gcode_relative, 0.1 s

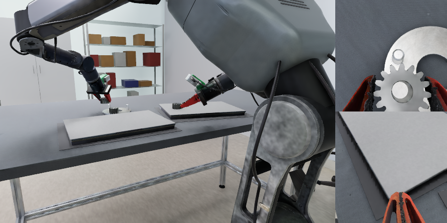R 154 10 88, 44 75 -49, 86 -51 0, 0. L 554 201 61, 46 -44 -77, -69 -73 0, 42. Camera -509 451 254, 85 -48 -23, -49 -87 0

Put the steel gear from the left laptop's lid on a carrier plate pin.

T2 G91 G1 X2.2 Y-2.9 Z-0.2 A0.0 B0.0 C0.0 S27.9
